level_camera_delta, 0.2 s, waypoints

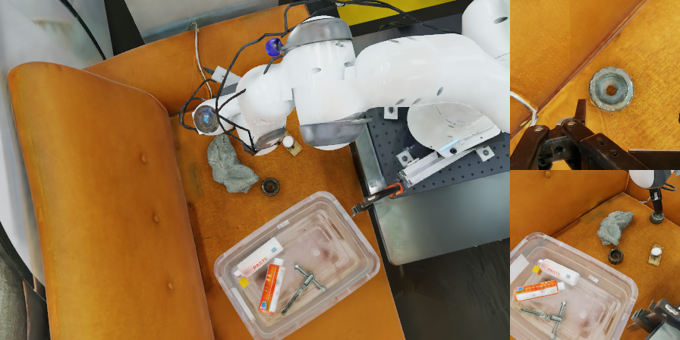R -39 1396 485, 21 90 39, 88 1 -48, 80. Camera 1499, 0 98 21, 100 0 0

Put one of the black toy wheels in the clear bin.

R488515497497495501501
